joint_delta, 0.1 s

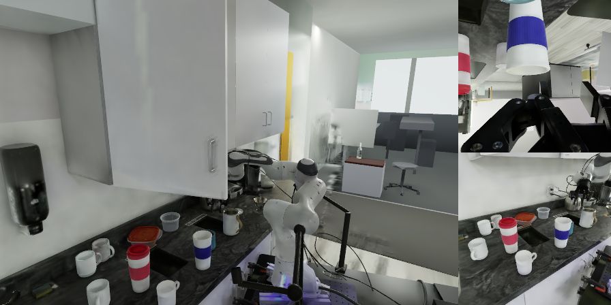R joints 66 -77 -84 -125 -16 89 -91, 375 -70 221, -21 83 -51, -98 -22 4, 40. Camera -98 1135 817, 31 -92 -22, -95 -32 0

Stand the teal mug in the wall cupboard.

R655503432647403398365501
